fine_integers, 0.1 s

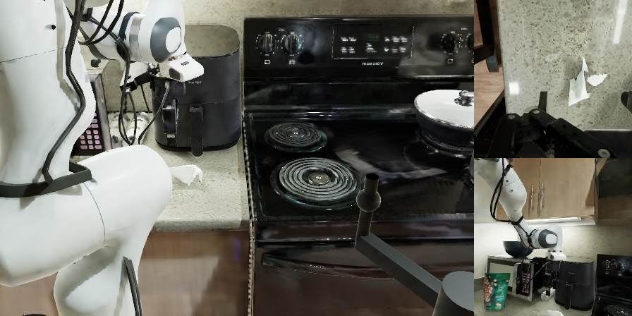R 548 -85 145, 0 0 -100, 100 0 0, 89. Camera -500 -155 697, 86 -7 -51, -8 -100 0
54807,-8532,14479,-22209,-22140,4,8940

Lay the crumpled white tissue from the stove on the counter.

54996,-8541,14374,-22220,-22158,79,8934
